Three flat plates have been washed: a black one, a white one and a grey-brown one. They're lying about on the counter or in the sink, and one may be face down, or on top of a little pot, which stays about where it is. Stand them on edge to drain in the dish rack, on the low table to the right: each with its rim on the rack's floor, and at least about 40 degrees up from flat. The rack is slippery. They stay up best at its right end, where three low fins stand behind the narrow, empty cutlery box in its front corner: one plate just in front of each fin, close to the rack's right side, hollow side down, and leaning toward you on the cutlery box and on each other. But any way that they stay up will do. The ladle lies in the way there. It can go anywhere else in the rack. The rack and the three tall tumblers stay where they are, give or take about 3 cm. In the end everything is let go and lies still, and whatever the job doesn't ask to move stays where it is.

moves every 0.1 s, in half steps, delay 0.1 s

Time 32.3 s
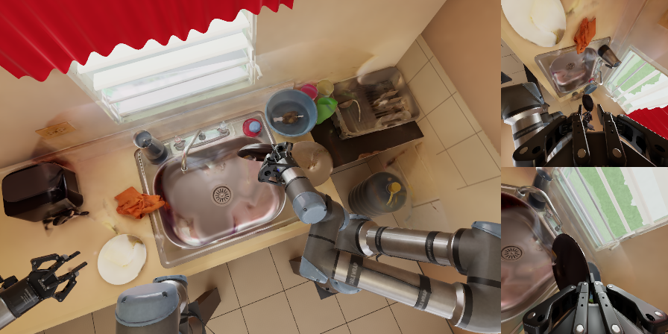C573 R526720340478559577533430563006 L381708247561550561463450578035

R700494601506490480495 L373466352
R699498602507490478495 L384470364
R699500602507490478495 L408476390
R698500604509490480495 L427480412
R699504602509490480495 L453488442
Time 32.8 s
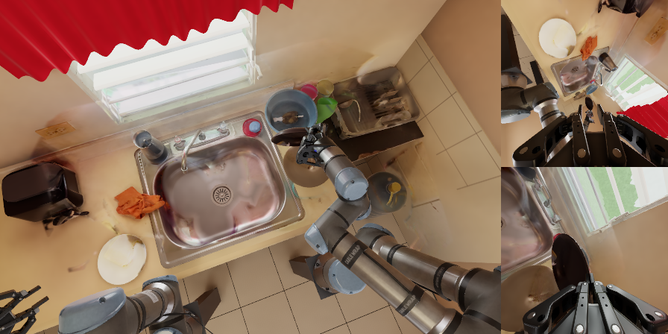C573 R555720355481560578522425563006 L362703226561550561463450578035

R699508602509488480495 L470492465
R700512604507488478495 L483496482
R700516604507488478495 L492498490
R700520604507490478495 L496500495
R700524604506490480495
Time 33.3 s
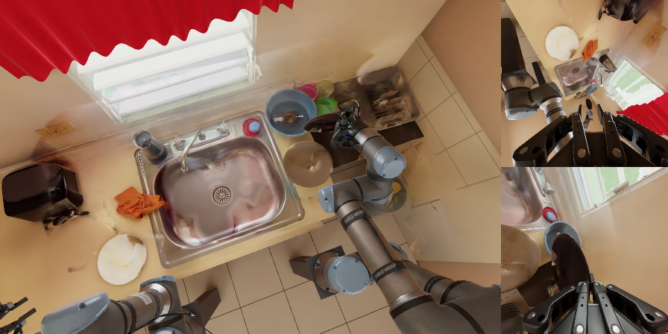C573 R585722371483559579510421561006 L358702220561550561463450578035

R699530602506490480495
R699534602506490480495
R697540601506490480495
R697544601506490480495
R695552600506490480495
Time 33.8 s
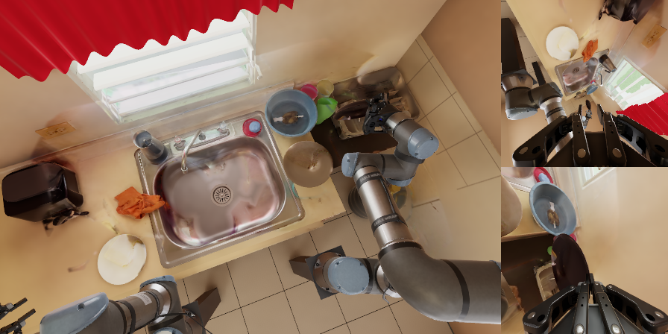C573 R614727387485559580498419559006 L357702220561549562463450578035

R694556599505490479495
R692564598505490479495
R690570597505490479495
R686580596505492479495
R684586595506492480495
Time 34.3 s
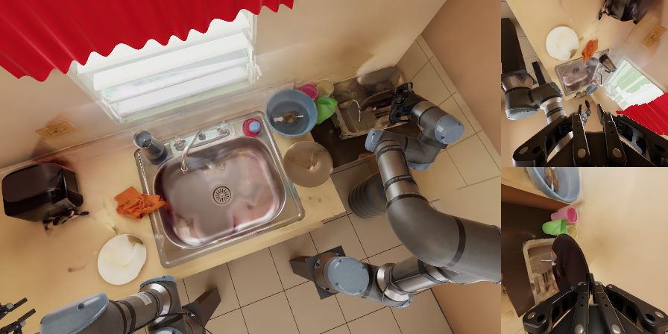C573 R643736402487559580487419557006 L357702220561549562463450578035

R679596592505492482495
R677604592505492482495
R670614588504492483495
R663624583504492483495
R646624574503492485495
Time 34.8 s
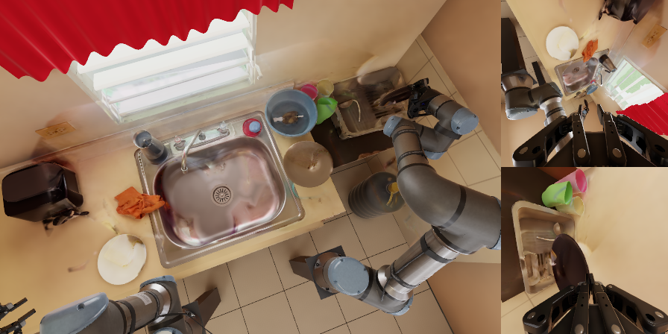C573 R670750416490558581477420555006 L358702220561549562463450578035

R629620566502494487495
R601600551502494489495
R577580540503496492495
R550554526
R530532516
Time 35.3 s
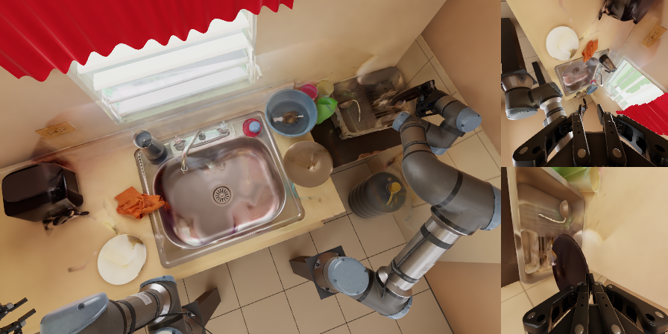C573 R688767425491558581471421553006 L358702220561549562463450578035

R516516508
R508506503
R503502502
hold
hold
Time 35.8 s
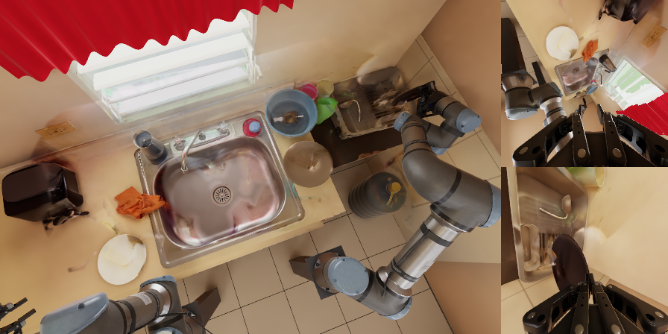C573 R690770427491557581470421553006 L358702220561549562463450578035

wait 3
R497514501498500496495
R495530504496500492495
R494554506493500488495
R490576508492500487495
R492586504493500488495
R494588501497500491495
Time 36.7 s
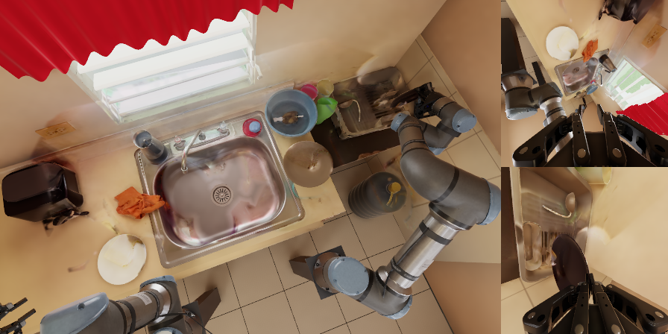C573 R690775427494559581466423554006 L358702220561549562463450578035

R498586496501500496495
R500584493
R502578489506500502495
R503570488508500503495
R507562483512500503495
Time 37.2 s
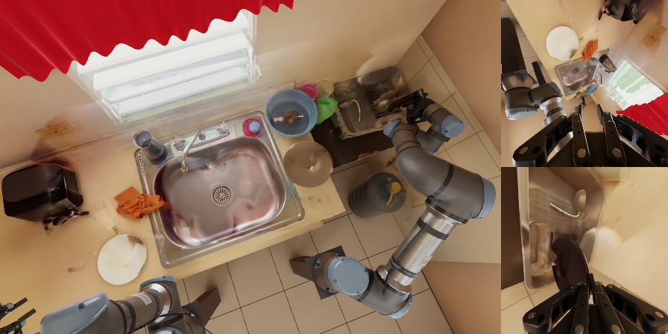C573 R690787427495559581464424553006 L358702220561549562463450578035

R506554480516502506495
R507548478520502506495
R507544476522500507495
R507540476522500507495
R507538476522500507495
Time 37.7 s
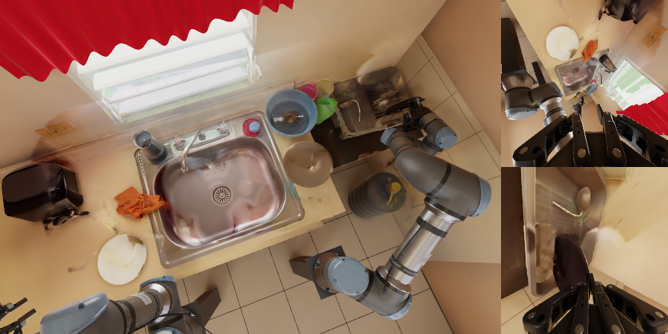C573 R691795425494551586466418547006 L358702220561549562463450578035

R503528481516500506495
R503518488511500505495
R503510492506500502495
R501506496
R501504498
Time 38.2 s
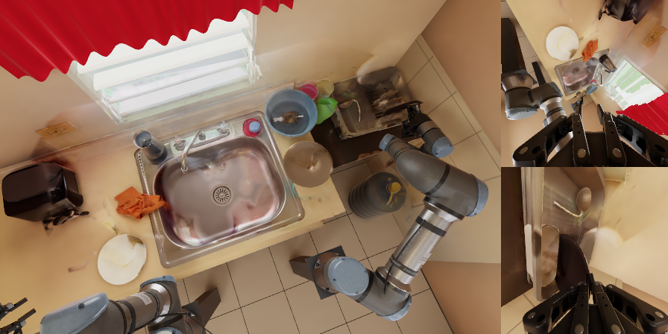C573 R692798422493544589468414540006 L358702220561549562463450578035

hold
hold
hold
hold
hold
R500500500500500500523
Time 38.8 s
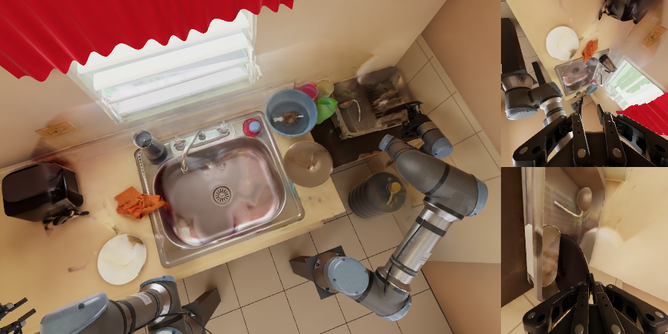C573 R692799422493544590468414540006 L358702220561549562463450578035

R501500498500500500523
R499502497500500500523
R501502496500500500523
R501510488500500500513
R499518480
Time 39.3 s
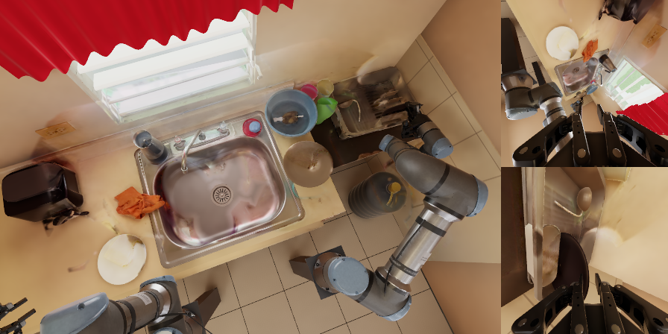C573 R692799422493544590468414540028 L358702220561549562463450578035

R500528471
R500534464
R501536460
R501538455
R502524443493500500500
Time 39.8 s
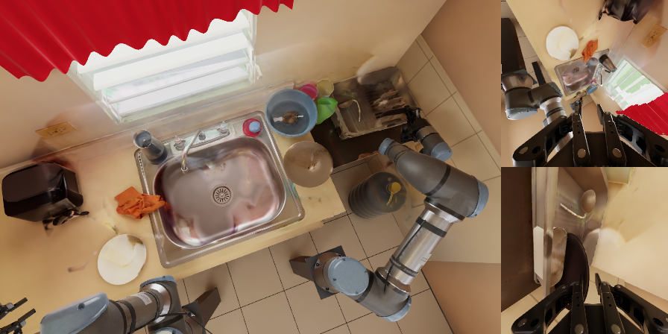C573 R692802418493544590468414539028 L358702220561549562463450578035

R503510432488500497500
R500488418481500497500
R498464407477500494500
R463442405476502500500
R428426406477502506500
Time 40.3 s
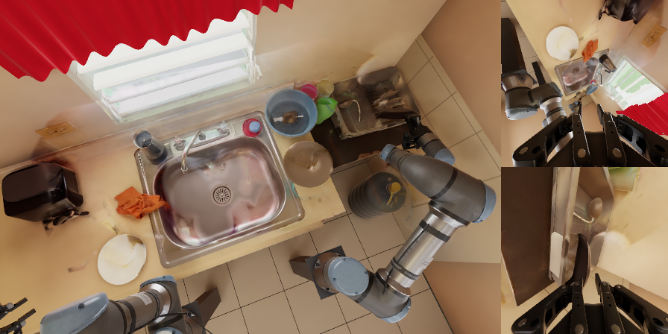C573 R692803407493550586467417545028 L358702220561549562463450578035

R385414406477504513500
R353406406476504518500
R331406403474506524500
R318406402473506525500
R310414399472508527500
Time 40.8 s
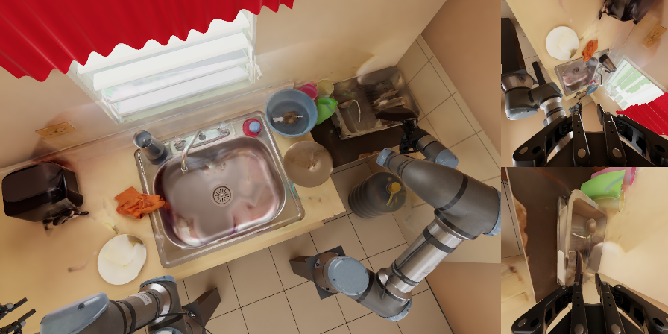C573 R676791394491560580474422556028 L358702220561549562463450578035

R306420398469508528500
R301426398469510528500
R299432398468510529500
R297440397467512528500
R297444397465512530500
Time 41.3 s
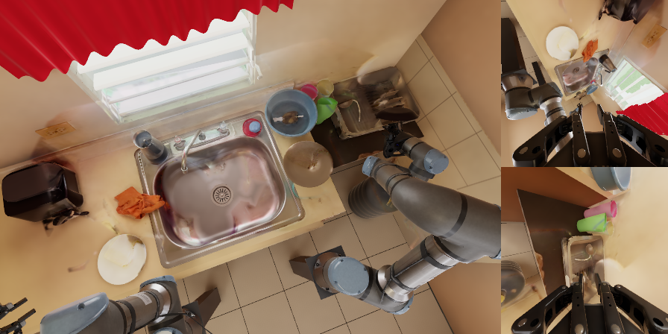C573 R647778379485570570488428569028 L358702220561549562463450578035

R295450396464512529500
R294454398464512529500
R292460396464514529500
R292464396462514528500
R292468396462514528500
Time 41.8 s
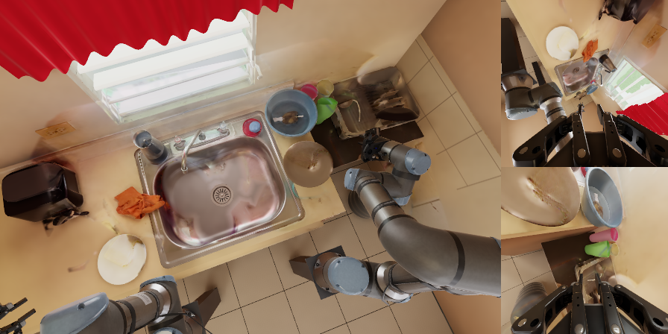C573 R616771364478579558503442581028 L358702220561549562463450578035

R292470396460516526500
R291474395460516526500
R290476397460516526500
R290478397459516525500
R290482397460516524500
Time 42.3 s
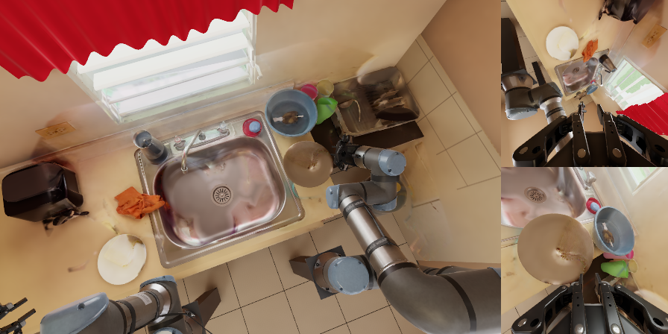C573 R584766350470585543517460590028 L358702220561549562463450578035

R290484397458516523500
R291486398458518523500
R291488398457518521500
R291490398457518521500
R290492397455518520500
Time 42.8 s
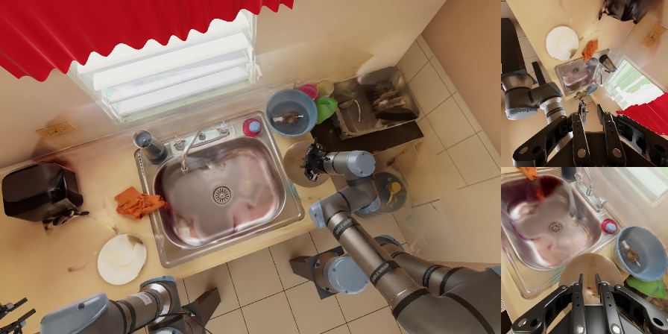C573 R552763335462588527529483594028 L358702220561549562463450578035

R289492399455518520500
R287494397456518519500
R289496399454516518500
R287500397454516518500
R286500399454516518500
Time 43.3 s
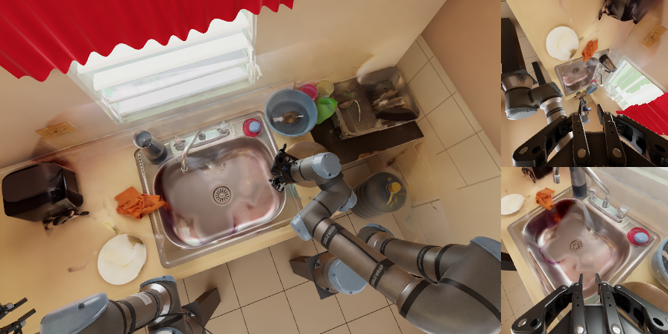C573 R521762321455588511538509592028 L358702220561549562463450578035

R286502399454516515500
R287504400454516515500
R287506400453516512500
R287508400453516512500
R287510400453516512500
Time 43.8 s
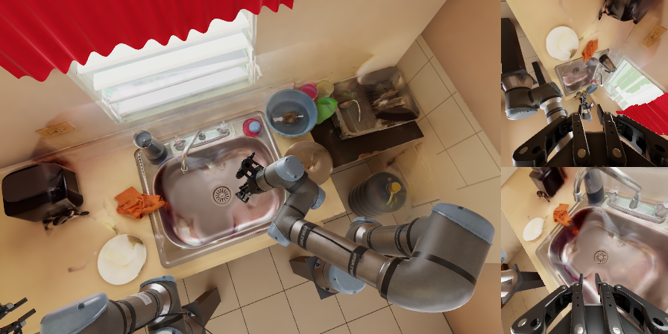C573 R489763306448585494544533583028 L358702220561549562463450578035

R287512400453516512500
R287514400453514509500
R289516399453514509500
R289518399454512508500
R289520399454512508500
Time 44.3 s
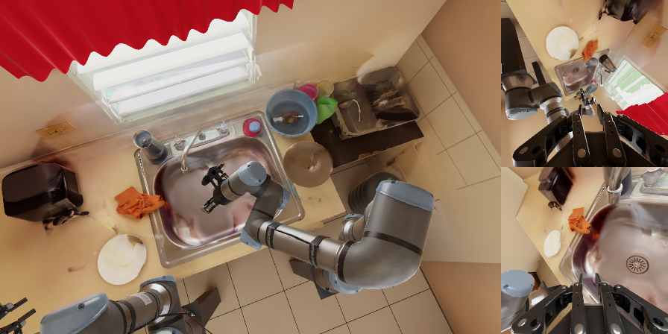C573 R457764292442578479548554569028 L358702220561549562463450578035

R289524399454512508500
R289526399455512506500
R291528398455510506500
R293530399456510504500
R310530406461508505500
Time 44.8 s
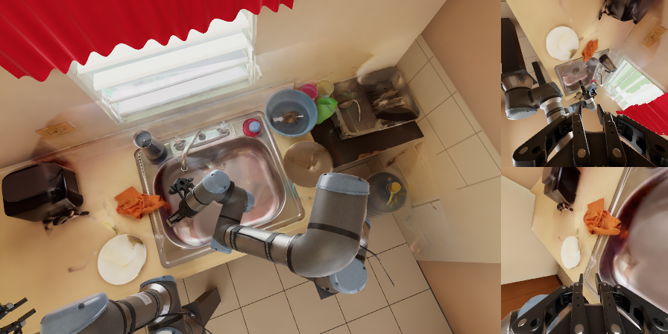C573 R425768278437569465550570551028 L358702220561549562463450578035

R325530413464508503500
R359526429472506503500
R389522442479504503500
R428516461487502501500
R456510475493500500500
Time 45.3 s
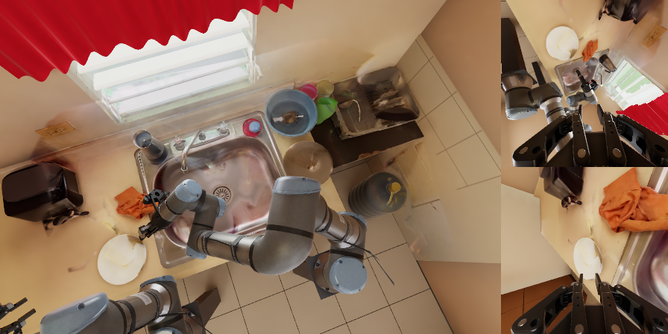C573 R400772266434562457550579536028 L358702220561549562463450578035

R478506485
R488504492
R496502495
R498502496
hold
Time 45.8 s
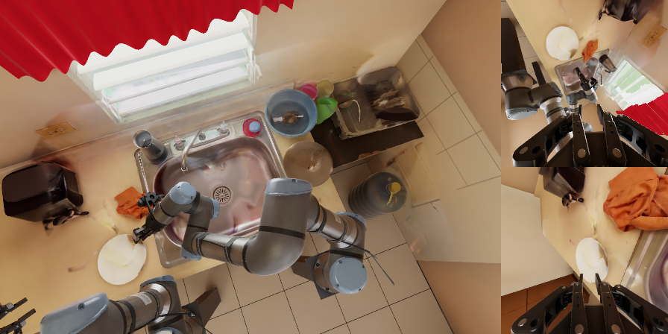C573 R396773264434561455550580534028 L358702220561549562463450578035

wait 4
R498516499
R497532498
R494558494
R491578492
R490590491
R488594489
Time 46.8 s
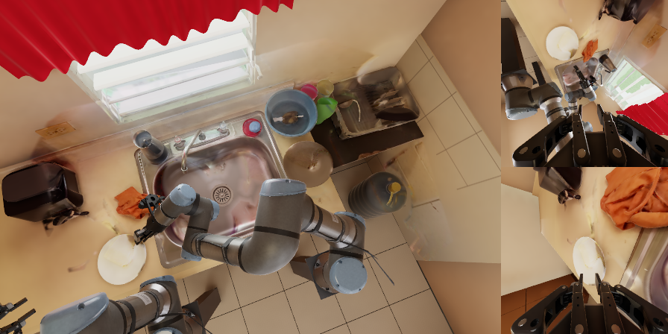C573 R395779263435561455550579534028 L358702220561549562463450578035

R490584491
R490574493
R488562492
R485552490
R480538487
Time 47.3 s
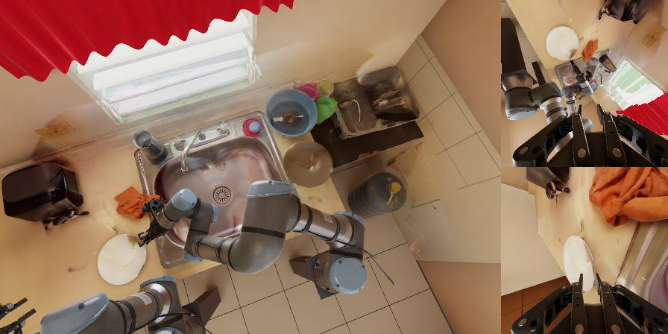C573 R394791261435561455550579534028 L358702220561549562463450578035

R474526485
R471516483
R469510482
R476506486499500502471
R485504490499500502471
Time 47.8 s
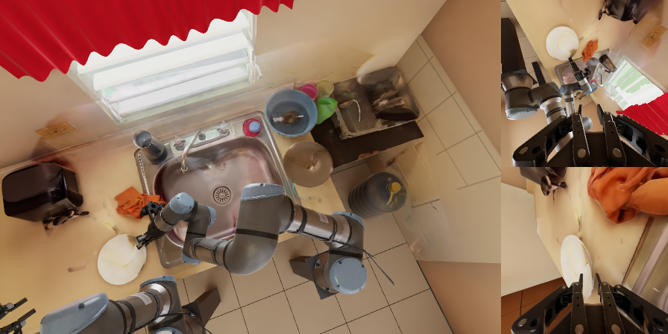C573 R390795259435561455550580534028 L358702220561549562463450578035

R492502494499500502472
R495500497
R497498498500500500484
R498500499500500500485
R500500500500500500485
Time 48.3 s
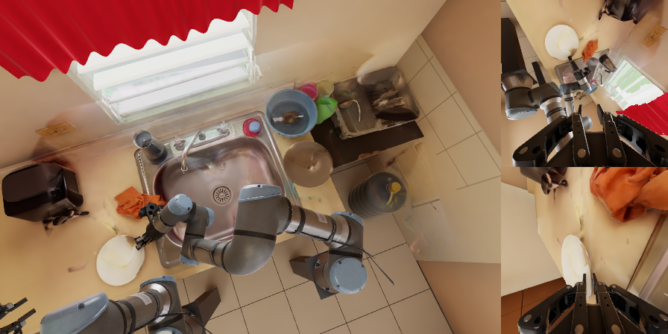C573 R389795258434560455550580534015 L358702220561549562463450578035

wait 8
R507486504
R513470509
R517442514
R522414517502502501490
R524390518
R525376520503502499487
R535362526508500491489
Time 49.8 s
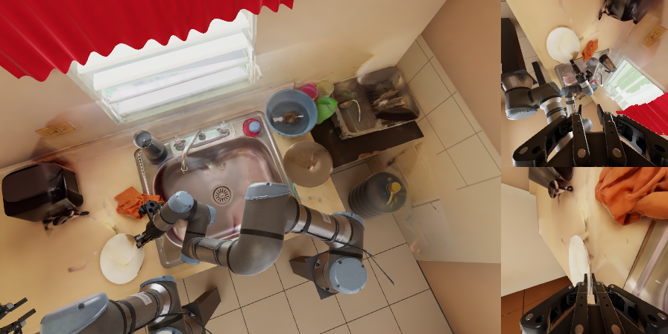C573 R392787260434560455550580534010 L358702220561549562463450578035

R545352530514500483490
R555356537523500470490
R563362542531500458491
R572372546535500449491
R579376551540498445491
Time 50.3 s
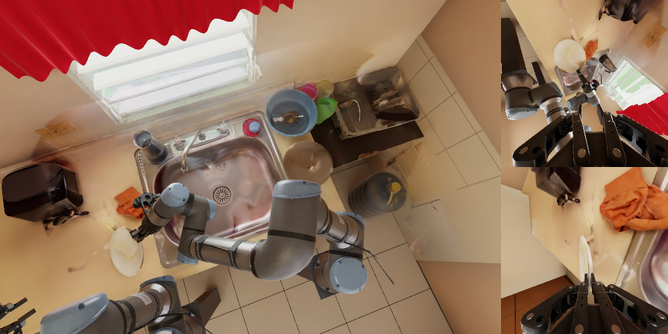C573 R398768265442571461560570540009 L358702220561549562463450578035

R592378557539498446491
R605380563539496449491
R627378573533492462491
R644378583528488473491
R663384591524484482491
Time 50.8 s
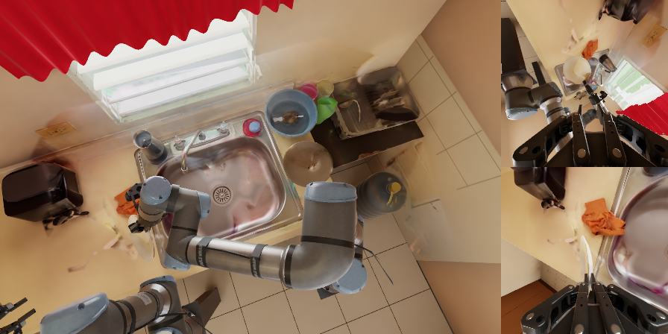C573 R412752274465590476574543552009 L358702220561549562463450578035

R673390597519482489491
R684402600519480493491
R688412600518480495491
R691422602517478497491
R696430603517478497491
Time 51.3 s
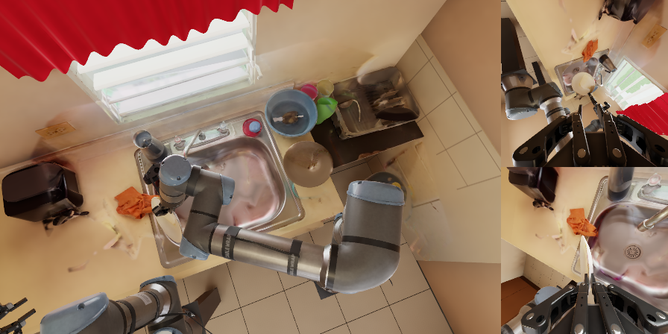C573 R438736288473595484572531562009 L358702220561549562463450578035

R698438604517476497491
R700442604518476495491
R700448604518476495491
R700454604518476495491
R703460603516476494491
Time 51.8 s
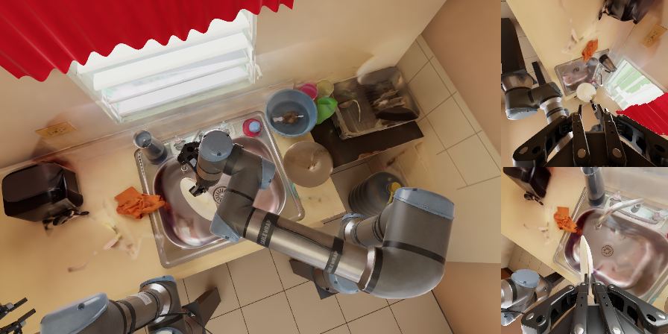C573 R467728304477597489564524573009 L358702220561549562463450578035

R703464603516474494491
R703470603517474492491
R705472604517474492491
R705476604517474492491
R704480606517474492491
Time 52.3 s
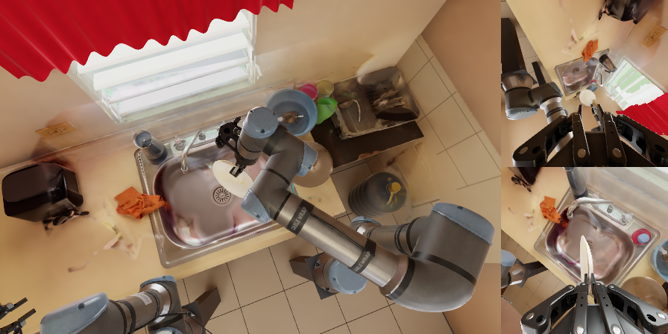C573 R497723321482598495555515583009 L358702220561549562463450578035

R704484606516474491491
R704488606516474491491
R704492606516474491491
R704494606516474491491
R704496606516474491491
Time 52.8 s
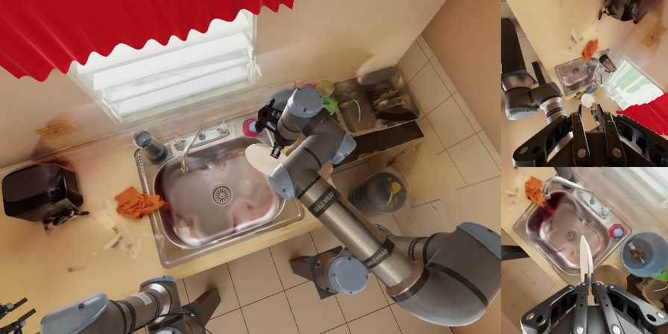C573 R528722337487599500543506590009 L358702220561549562463450578035

R704498609516474491491
R704504609514474490491
R703508610515472488491
R703512610515472488491
R702514612515472488491
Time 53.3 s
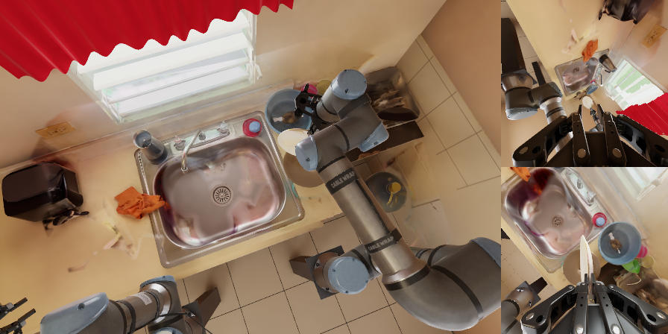C573 R558723353491599506531497595009 L358702220561549562463450578035

R700518611515474488491
R699520612515474488491
R699524612515474488491
R699528612513474487491
R698532614513474487491
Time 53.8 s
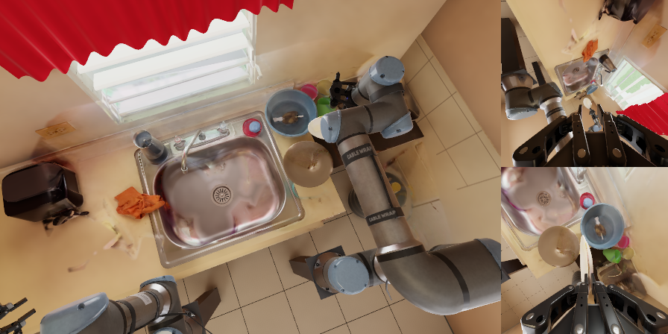C573 R588726370496599512517488598009 L358702220561549562463450578035

R698536614513474487491
R697542616512476486491
R697546616512476486491
R694550616512476486491
R691554617512476486491
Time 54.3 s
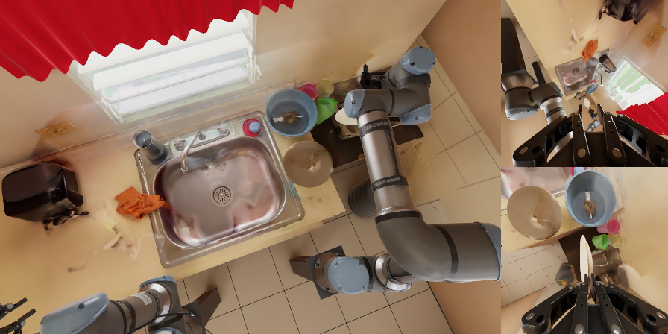C573 R617733387500598518503482598009 L358702220561549562463450578035

R691560617512476486491
R689564617512476486491
R686570618510476485491
R683576618510478485491
R678582620510478485491
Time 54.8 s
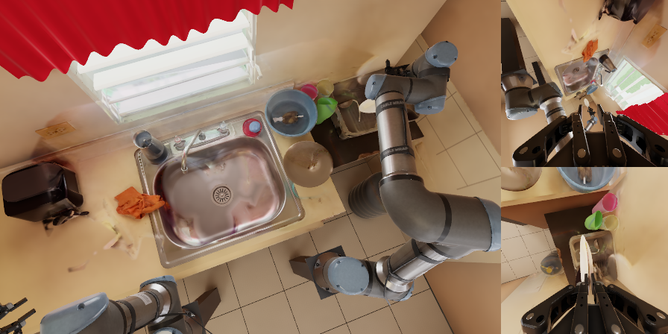C573 R645743405505597523489477597009 L358702220561549562463450578035

R675588620510478485491
R668596620509480487491
R663604619509480487491
R647602611508482488491
R631600603507484490491
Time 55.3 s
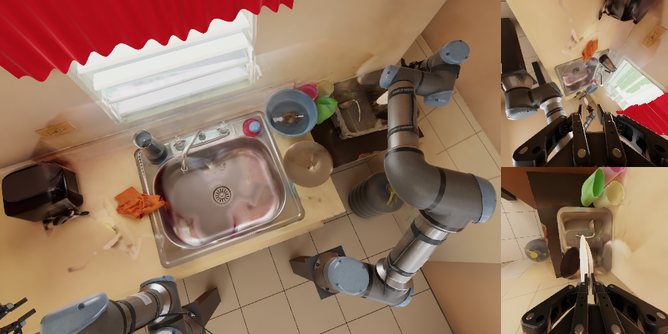C573 R671757422509596528477474594009 L358702220561549562463450578035

R604582582506488492491
R581566566504492493491
R553542543503494495491
R531524528
R518510517
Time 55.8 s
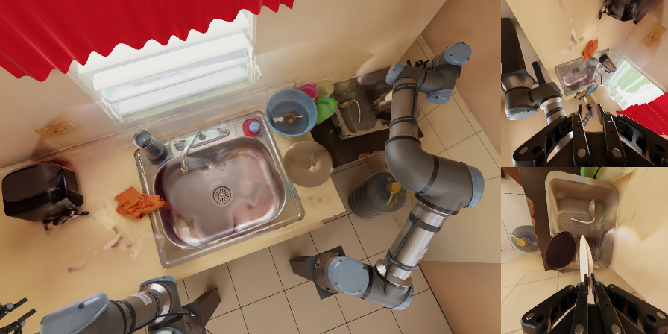C573 R686769434511595531470473592009 L358702220561549562463450578035

R509500508
R506496506
R502494504
R502494504
R501496503
